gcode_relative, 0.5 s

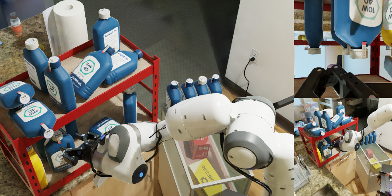R 745 -64 230, 91 -29 -31, 30 95 1, 71. Camera 198 617 1315, 24 -65 -72, -94 -35 0

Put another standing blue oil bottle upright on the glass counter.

G91 G1 X-0.3 Y0.2 Z0.3 A-0.1 B0.1 C0.2 S70.4
